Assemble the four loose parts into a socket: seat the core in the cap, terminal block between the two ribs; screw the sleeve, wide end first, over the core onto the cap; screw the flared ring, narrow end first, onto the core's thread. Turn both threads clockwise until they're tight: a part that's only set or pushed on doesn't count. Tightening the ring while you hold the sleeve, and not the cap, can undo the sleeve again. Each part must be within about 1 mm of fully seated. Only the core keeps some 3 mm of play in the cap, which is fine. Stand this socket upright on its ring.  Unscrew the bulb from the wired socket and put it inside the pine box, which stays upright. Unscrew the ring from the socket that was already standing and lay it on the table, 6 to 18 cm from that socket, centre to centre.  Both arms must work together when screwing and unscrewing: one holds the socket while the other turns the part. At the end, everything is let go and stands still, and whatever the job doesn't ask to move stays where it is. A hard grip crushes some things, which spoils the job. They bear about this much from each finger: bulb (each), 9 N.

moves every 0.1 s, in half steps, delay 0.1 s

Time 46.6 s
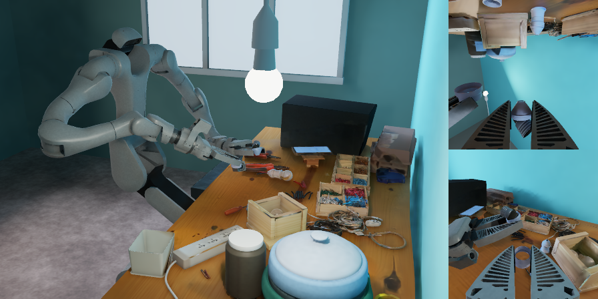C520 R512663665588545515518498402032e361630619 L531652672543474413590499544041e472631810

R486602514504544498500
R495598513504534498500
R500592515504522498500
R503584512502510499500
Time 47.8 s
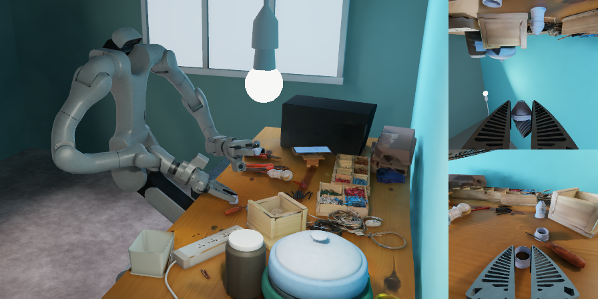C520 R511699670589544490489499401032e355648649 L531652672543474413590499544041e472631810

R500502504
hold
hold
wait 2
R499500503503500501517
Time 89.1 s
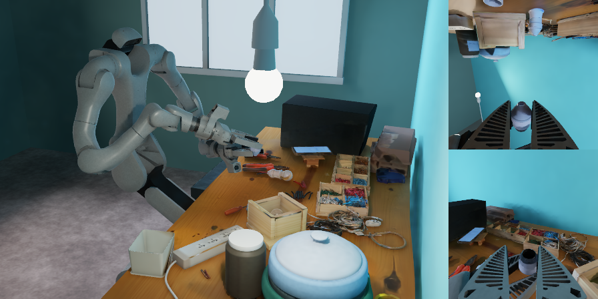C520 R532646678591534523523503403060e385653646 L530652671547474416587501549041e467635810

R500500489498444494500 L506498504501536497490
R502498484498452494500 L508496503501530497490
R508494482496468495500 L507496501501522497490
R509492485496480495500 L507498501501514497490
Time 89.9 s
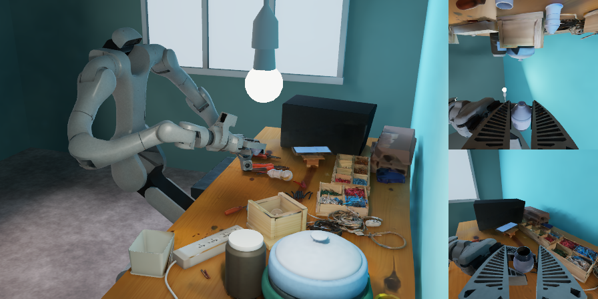C520 R532646678573530561564501423061e388639622 L530652671520474406598499521041e477629807

R501496497
R501496497
R502496499
hold
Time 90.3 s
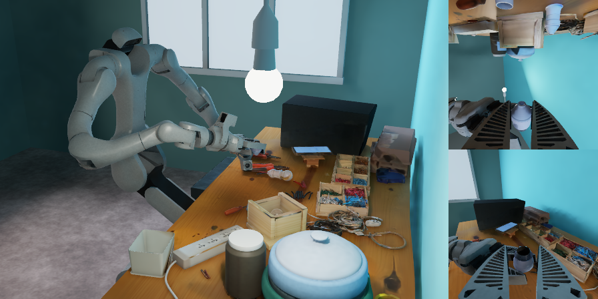C520 R532646678573530561564500423061e388639622 L530652671520474406598500521041e477629807

hold
hold
hold
R500500500500500500465
R500500500500500500465
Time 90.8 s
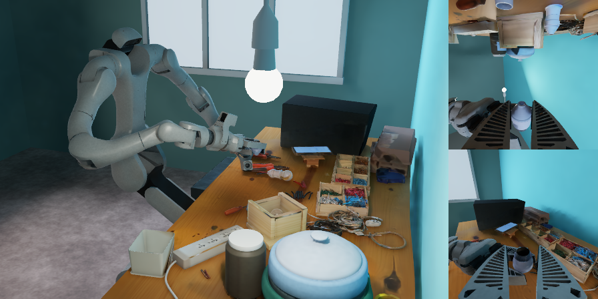C520 R532646677573530561564500423041e388639622 L530652671520474406598500521041e477629807

R500500500500500500484
R500500500500500500493
R500500500500500500493
R500500500500500500493
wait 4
R500504500
R499508498
R497510499
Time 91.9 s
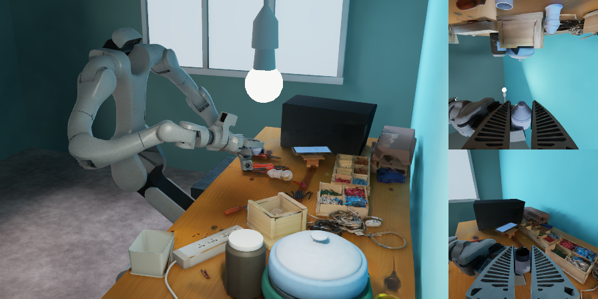C520 R532646677573530561564500423033e387640622 L530652671520474406598500521041e477629807

R499510498501518502490 L502500499500490500490
R500510496499534503490 L502500499500478500490
R496512500500540504490 L499502503500474500490
R494512500502540504490 L497504503500474500490
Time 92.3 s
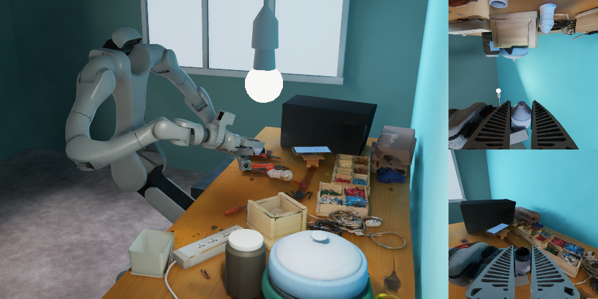C520 R533646676584530545548499412033e384644628 L531652671532474409594498533041e474630809

R496512500502538504490 L497504503500474500490
R497510497502540504490 L498502501499474503490
R497508497502540504490e501546601 L498502501499474503490
R497508497501540502504 L498500501498474501490
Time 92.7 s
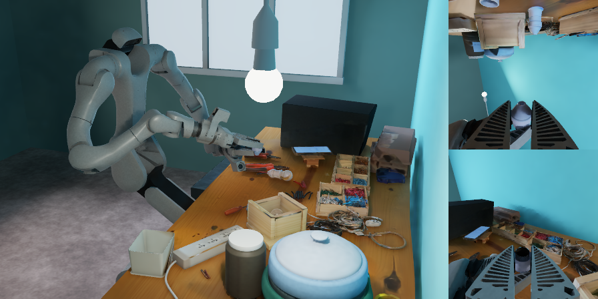C520 R534646676593531520521500402033e382651643 L532652672548474416586498550041e469634810

R497508497501540502500 L498500501498474501490
R496506495502540504490 L498500501498474501490
R498506494502540504490 L500500500500474500490
R500500500500500500504 L500500500500500500490
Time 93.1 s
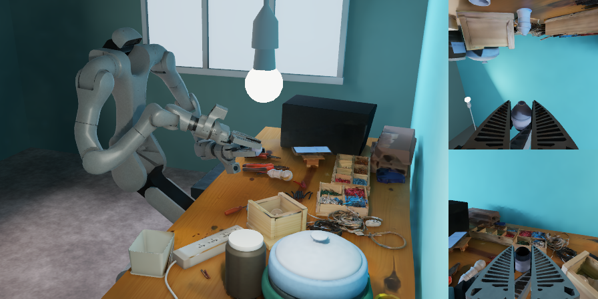C520 R533646675594532492492500400032e384656661 L533652672563473427575497566041e464638808

R500500500500500500500 L500500500500500500490
R497500497498510501500 L498496501501496497490
R499500498500506500500
hold
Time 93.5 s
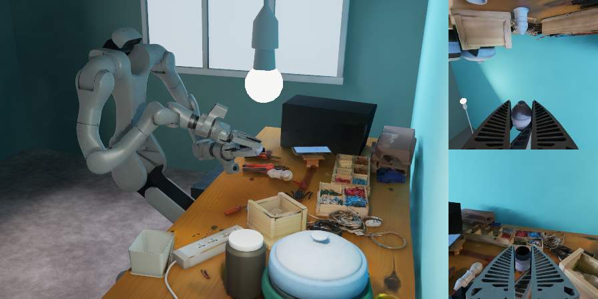C520 R533646675595532493492500400032e385657665 L533652673563473427575497566040e463639808

hold
R499504498
R499504498
hold
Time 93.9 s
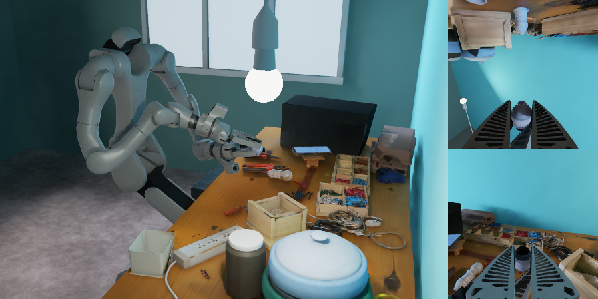C520 R534646675595532493492499400032e384657664 L533652673563473427575497566040e463639808

hold
R499502498500500500514
R499500498500500500508 L500502500
R498500501501500502517
R499500503501500502513 L500504500
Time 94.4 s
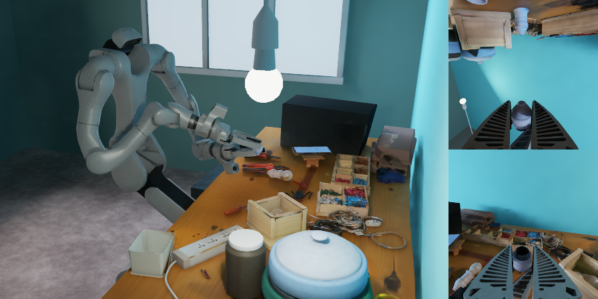C520 R533647675594532492492499400046e384657665 L533652673563474427575498566040e463640808

R495492504502500499508
R491488504
R460480503 L497500499499502498490
R434470501 L497500497499506498490e517490499
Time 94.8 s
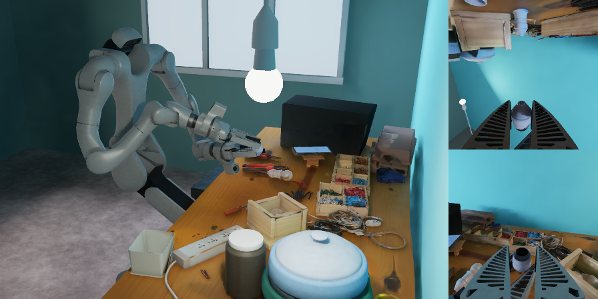C520 R530643675595531492492500400053e381657664 L533653673563474427575498566040e464639808

R430488471 L494498492500522500490e533474506
R437510437 L499490492499534498490
R441530420e400474435 L495492493499538498490
R443540413e388462438 L496492495499538498490
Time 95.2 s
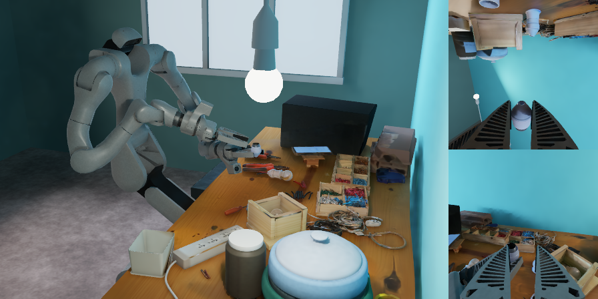C520 R518642662595530491491500400053e368654660 L530653670546474415588499548040e469635808

R454554426499500503500 L498490494498538496490
R466568445499504503500 L498490494497538497490
R493588468499512503500 L500488494497536497490
R512602493500516500500 L498488490498536496490
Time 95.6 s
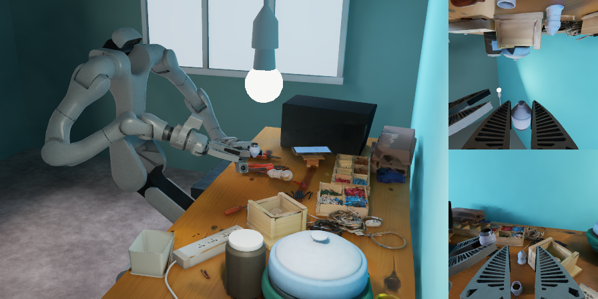C520 R513651651595530489489499401053e353649654 L528653669524472407597500525040e476631805

R529606508501518497500 L499490492499530498490
R539608512500522496500 L503494492499524498490
R547602513500522494495e544528581 L501500493500516500490
R549600514501522493495e555526586 L502500495502508499490
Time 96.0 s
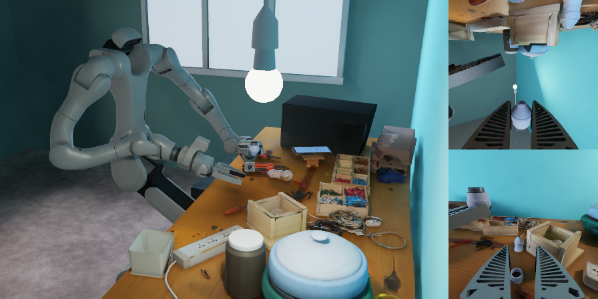C520 R518674653593528476476498403052e354650663 L527651668505471404600500505040e482629799

R535584512502516495500
R524562505501510497500 L503504501
R513540499 L503506501
R507524501 L503504501
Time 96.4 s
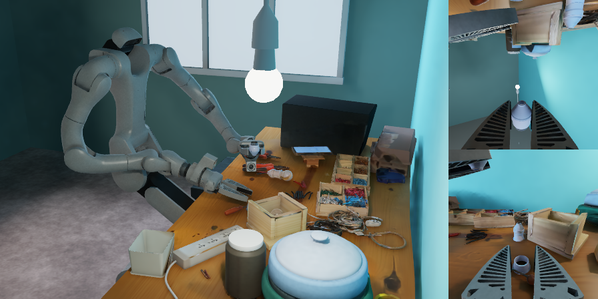C520 R523691655591526468467499406048e361654674 L527651667502471404600499503040e483629798

R504508500
R505500502
R505496502
R504496500
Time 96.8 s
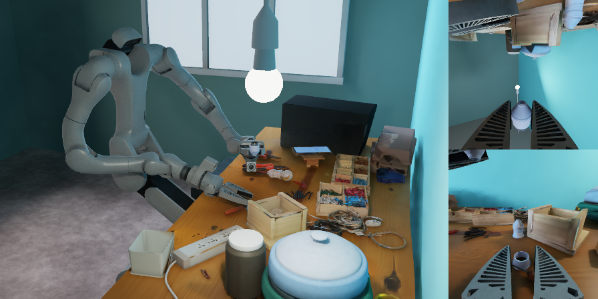C520 R524693655591526467466499406048e362654674 L527651667502471404600499502040e483628798

R504496500
R505496502
R503498501
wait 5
R510512498499498498500
R518526497
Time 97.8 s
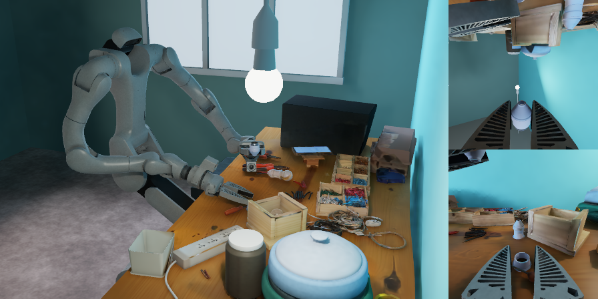C520 R524693655591526467466500406048e363654674 L527651667502472404600499502040e483628798

R517524495
R514518497
R508512499
R506506500
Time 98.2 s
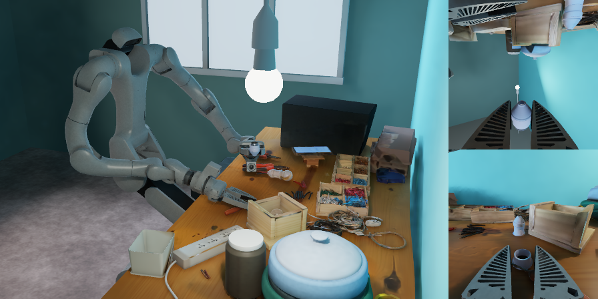C520 R527698654591526468467499406048e366655674 L527651667502472404600499502040e483628798

hold
hold
hold
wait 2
R500502500502500499479
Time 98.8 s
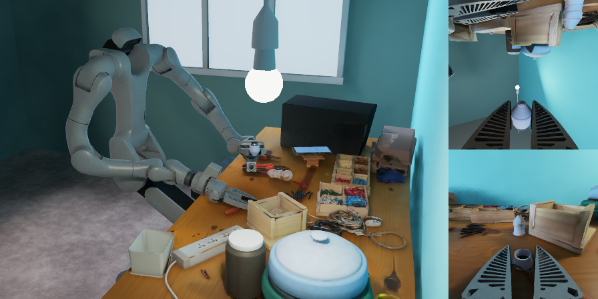C520 R528699654591525468467499406048e366655674 L527651667502472404600499502040e483628798

R500502500502500499479
R499502498500500500493
R499500498500500500495
R499500498500500500495
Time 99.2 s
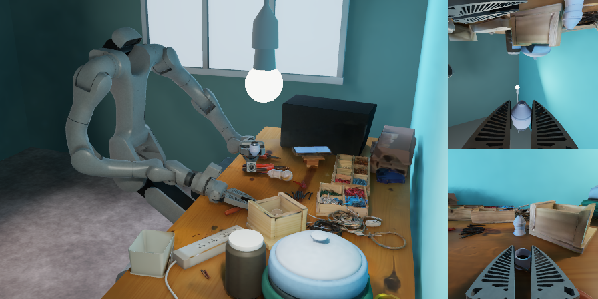C520 R528699654591525468467500406032e366655674 L527651667502472404600499502040e483628798

R499500498500500500495
R500500500500500500505
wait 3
R492476497494498502500
R487452495489496505500
R477440492465488504500
R471436492441480503500
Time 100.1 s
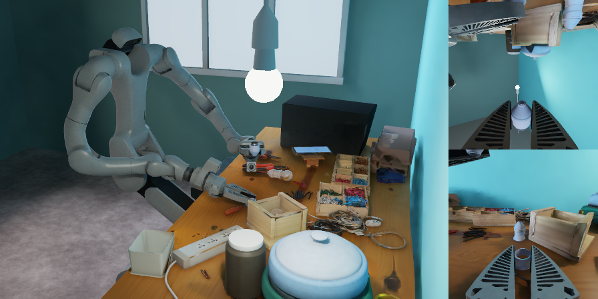C520 R527691653592524469470492405032e364654670 L527651667502472404600499502040e483628798

R469444498428472504500
R471448497423470501500
R471450499418468501500e465464409
R473448498418468499500e470456406
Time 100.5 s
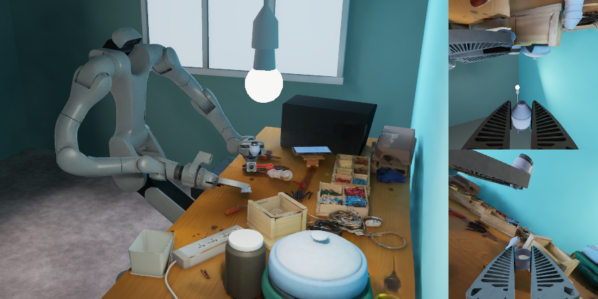C520 R522678653597510479487445418032e356649653 L527651667502472404600499502040e483628798

R471452497420470500500
R471454499418470501500
R477454501419472497500
R481454501419474492500
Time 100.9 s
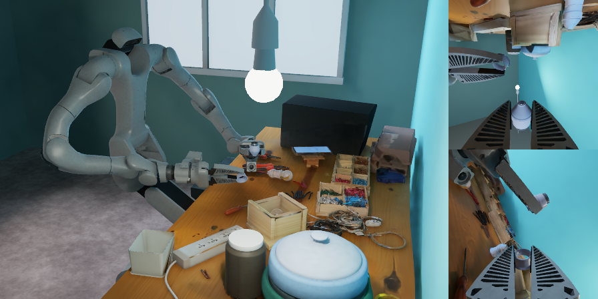C520 R516666653600500500500405468032e352638632 L527651667502472404600499502040e483628798

R489454505420478485500
R494454507422480478500
R500456504423484471500e514488481
R502456506425486466500e517502493
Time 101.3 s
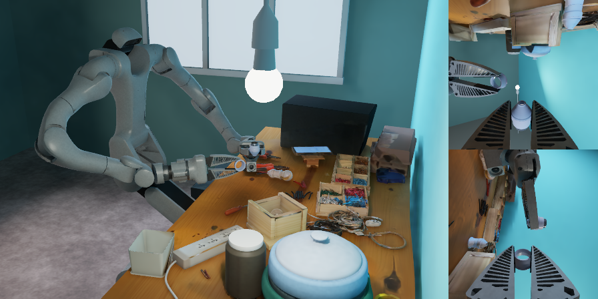C520 R514656655598490518486404525032e354630622 L527651667502472404600499502040e483628798

R507460508428488462500
R511458511429488458500
R513456510430488455500
R515456511429488453500
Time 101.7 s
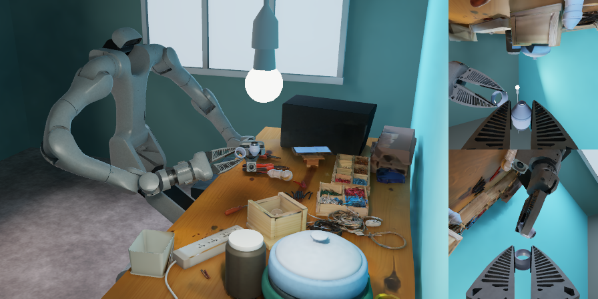C520 R515648658590477537457438565032e361633621 L527651667502472404600499502040e483628798

R518458512432488455500
R519458514433488458500
R526464522445490466500
R535468527456492471500
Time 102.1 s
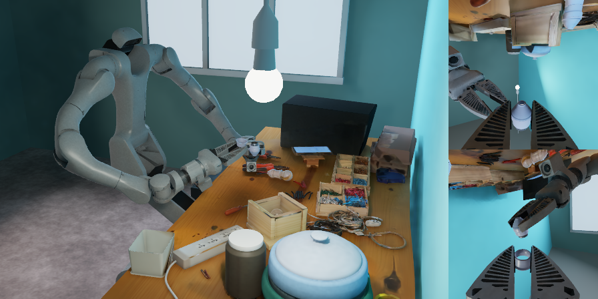C520 R518641662578475557439488578032e372636621 L527651667502472404600499502040e483628798

R548482539477494481500e558530520
R559490545493498492500
R545502540
R528506525
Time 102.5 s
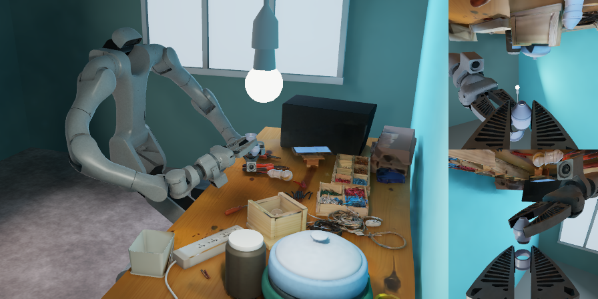C520 R527639669575475561437501578032e381640623 L527651667502472404600499502040e483628798

R512512513
R505510507
R500506506
R498502505
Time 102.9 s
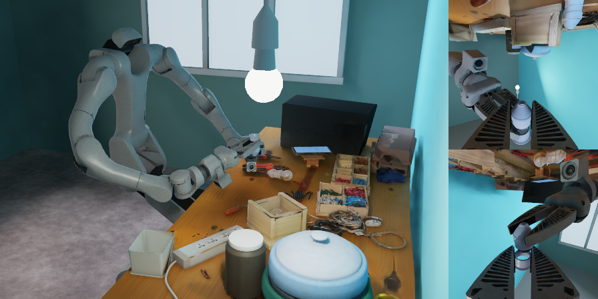C520 R530640671575475561437501578032e384642625 L527651667502472404600499502040e483628798

R498502505
R498502505
R498502505
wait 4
R503502501
R503504501
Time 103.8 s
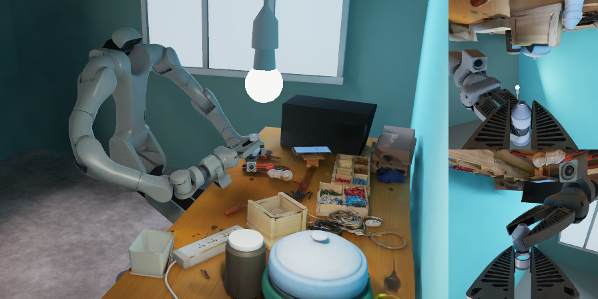C520 R530641671575475562437501577032e384642625 L527651667502472404600499502040e483628798

R503506501
R502508499
R500508500
R500506500
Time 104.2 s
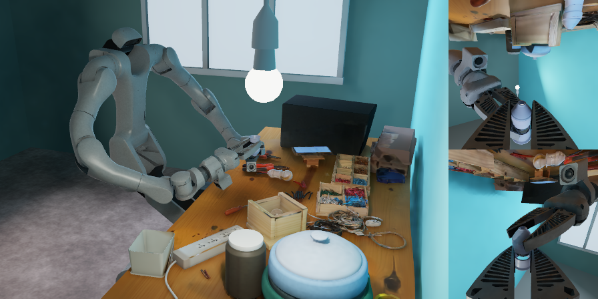C520 R530642671575475561437501577032e385643626 L527651667502472404600499502040e483628798

R500508500
R500510500
R500510500
R501508502
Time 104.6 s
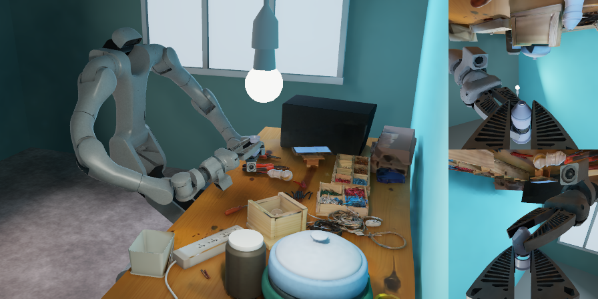C520 R530642671575474561437502577032e385643626 L527651667502472404600499502040e483628798

R501508502
R500508500
R500508500
R500508500
R500508500
R500508500
R500504500501500502514
R498498501
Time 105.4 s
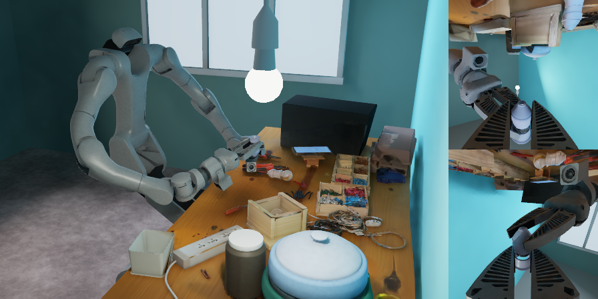C520 R530642671575474561437502577034e385643627 L527651667502472404600499502040e483628798

R499500503501500502496
R499500498500500500492
hold
hold
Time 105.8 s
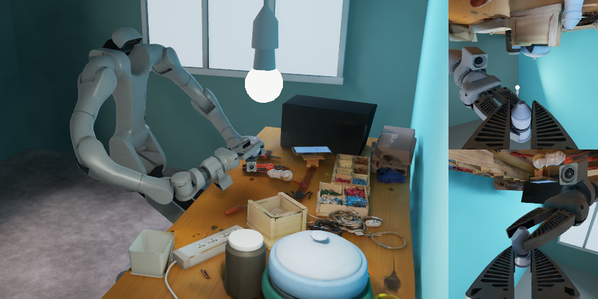C520 R530642672575475562437502577034e385643626 L528651667502472404600499502040e483628798

hold
hold
R500496500501500502537
R499494498501500502537
R500494496500502500519
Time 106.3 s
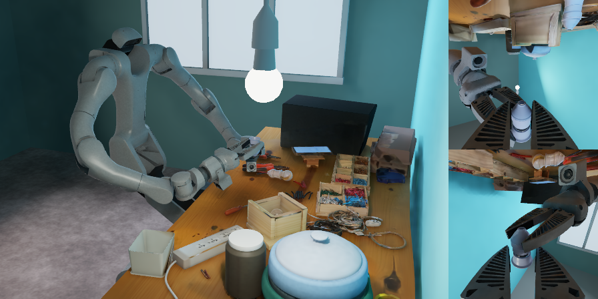C520 R530642672574475562436501577068e385643626 L528651667502472404600499502040e483628798

R500496496
R500496500497494503500
R500496500492486506500
R504486498485476511500
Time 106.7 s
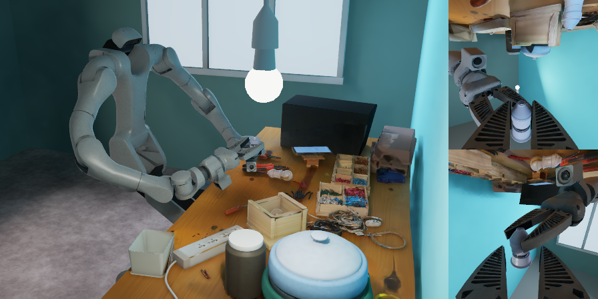C520 R529643673573478565434501575071e386641624 L528651667502472404600499502040e483628798

R506486498478468515500
R507484497475466517500
R508480494475466517500
R510478494481474512500
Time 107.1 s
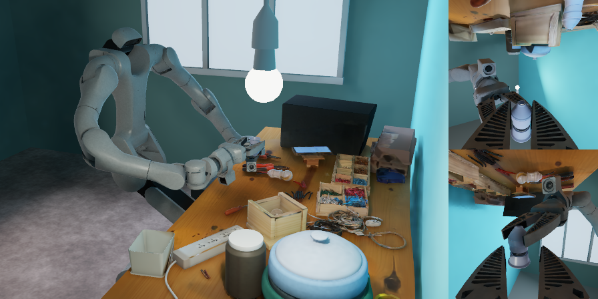C520 R529642674554500584416501554071e397633616 L527651667502472404600499502040e483628798

R512480493488484507500
R506490500493492503500e526476485
R504492500e508484488
R506488493
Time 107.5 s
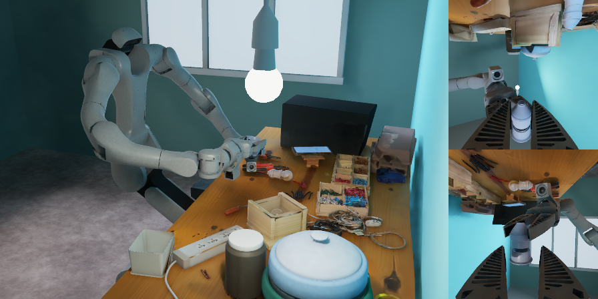C520 R530641674548507588412501548071e405628613 L527651667502472404600499502040e483628798

R503490497
R502492499
R502492499
R502494499
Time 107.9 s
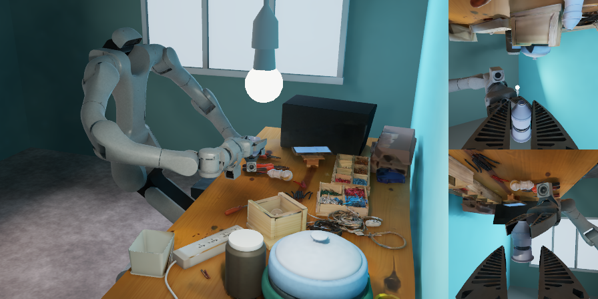C520 R530640674548507588412501548071e405628613 L527651667502472404600499502040e483628798

R502496499
hold
hold
hold
R500498500502500499465
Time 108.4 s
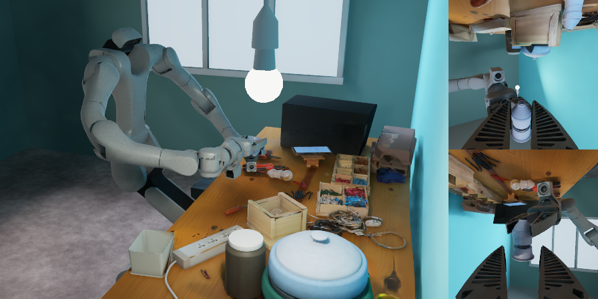C520 R530640673548507588412502548071e405627613 L527651667502472404600499502040e483628798

R500498500502500499465
R500502500501500502485
R498502501501500502495
R498502501500500500495
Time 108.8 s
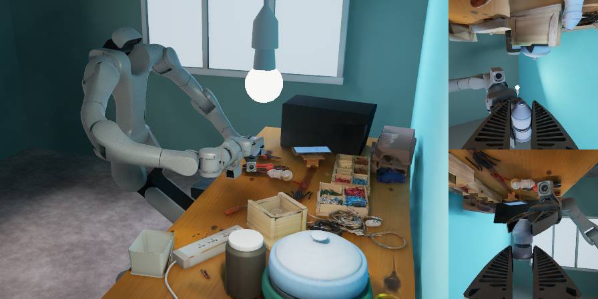C520 R530640673548506588412502548041e405628613 L527651667502472404600499502040e483628798

R500502500500500500495
R500502500500500500505
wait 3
R499506498503500501500
R499510498506500500500
R499512498506500500500
R499514498505500502500e505494496
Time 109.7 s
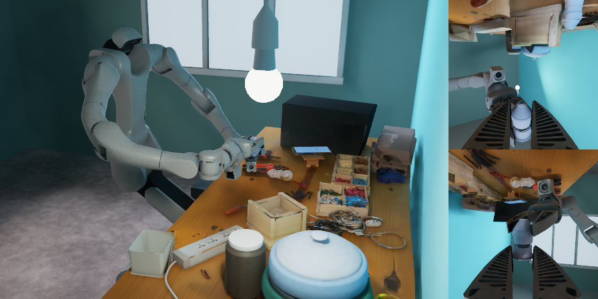C520 R530640673548503588412501548041e404628613 L527651667502472404600499502040e483628798

R501514497503516503500 L500500500498496501490
R504512494498534501500 L500496500498490501490
R492514497499538503500 L493498499499490498490
R490518497500538504500 L492500501499492498490
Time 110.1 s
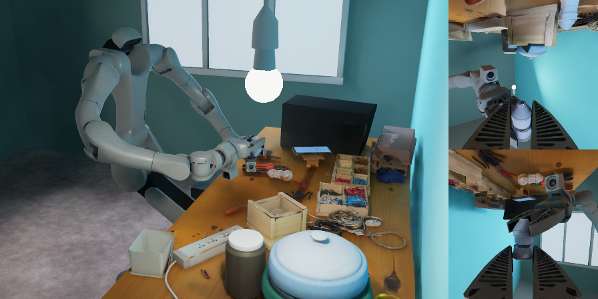C520 R532639672561500579421500561041e395627611 L529651667507471404600500508040e482629799

R490518497500540504500 L494500500500490500490
R490516497500540504500 L494500500500490500490
R491516499500538504500 L493500503499490498490
R492516501500538504500 L494500502499490498490
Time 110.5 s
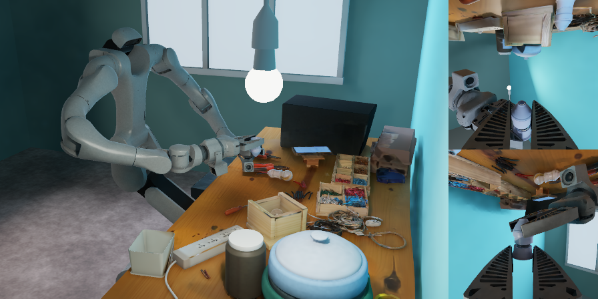C520 R532640671582500558442499582041e379623608 L529651667514472405599500515040e480629801

R494514500499538503500 L494498502498490501490
R494514500502538504500 L494500502500490500490
R494516500502538504500 L496500502500490500490
R496516502502538504500 L497500503500488500490
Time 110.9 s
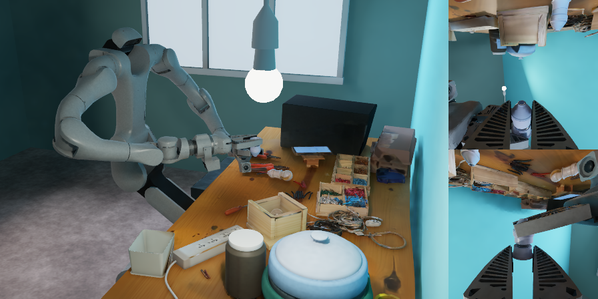C520 R532639670595500532468499595041e373625610 L529651667521471407597500522040e478630803

R497514503502538504500e497562551 L497500503500488500490
R497510503502540504500e505574565 L497504503500490500490
R496512502503540503500 L496506502500490500490
R498508501503540503500 L498504501500488500490
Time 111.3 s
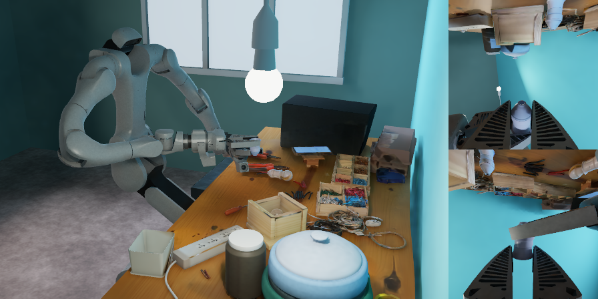C520 R531641669600501500500499600041e374638623 L529651667529471409595499531040e476631805

R501506502503540503500 L500502500498488501490
R501504502503540501500 L501502502498488501490
R502502504503530501500 L501500502501490502490
R502502506501522502500 L501500502501494502490
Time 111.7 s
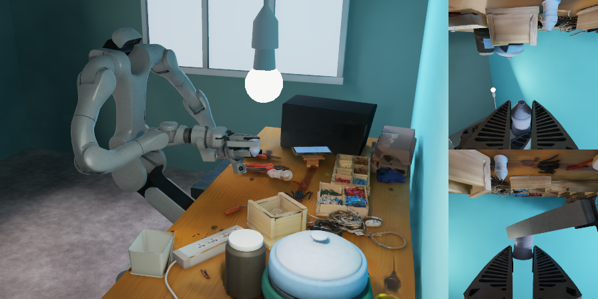C520 R531641668596502473527497596041e380650640 L529651667536471412592499538040e474633805

R502504504501518502500e511528580 L499500503500494500490
R502504504501518502500e507526586 L501502502500494500490
R497510503501520502500 L497506499500494500490
R499508503501520502500 L498504501
